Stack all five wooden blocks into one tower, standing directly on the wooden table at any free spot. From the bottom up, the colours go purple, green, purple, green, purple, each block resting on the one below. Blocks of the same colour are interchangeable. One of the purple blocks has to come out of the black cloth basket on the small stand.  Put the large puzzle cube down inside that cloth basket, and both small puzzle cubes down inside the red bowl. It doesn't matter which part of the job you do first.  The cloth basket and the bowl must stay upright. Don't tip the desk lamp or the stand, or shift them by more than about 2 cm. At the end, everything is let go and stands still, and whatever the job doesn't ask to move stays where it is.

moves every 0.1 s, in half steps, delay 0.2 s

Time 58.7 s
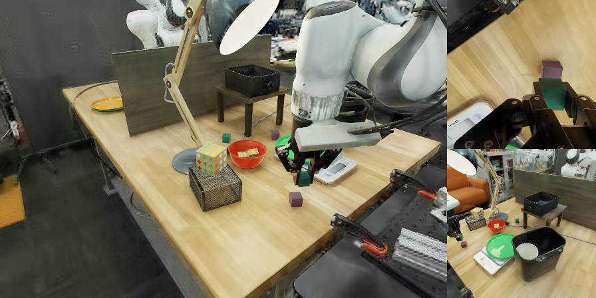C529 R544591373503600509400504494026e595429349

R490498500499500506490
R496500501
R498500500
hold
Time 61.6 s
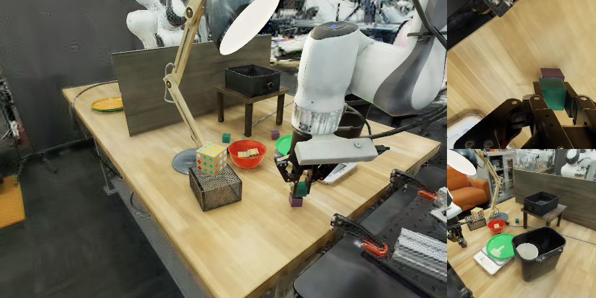C529 R543598373500600509400500494026e586434356

R496506501
hold
hold
hold
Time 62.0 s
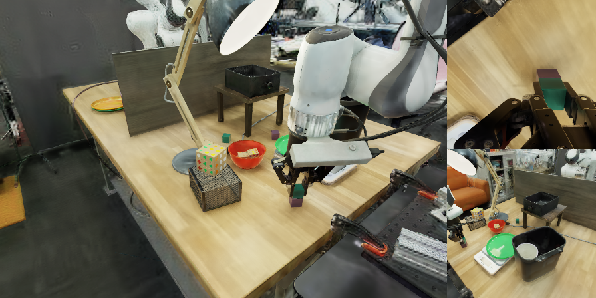C529 R542599373500600509400500496026e584435357

hold
R502500500500500500524
R502500500500500500524
R502500500500500500524
R502498500500500500515
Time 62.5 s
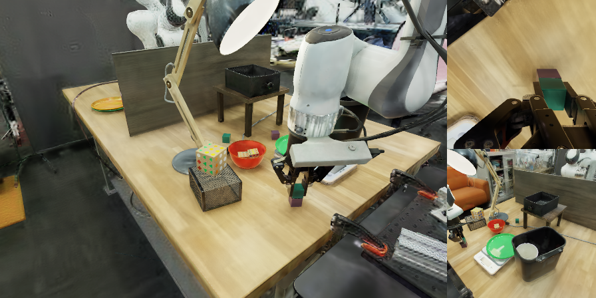C529 R542599373500600509400500496030e584435357

R500498502500500500506
hold
hold
hold
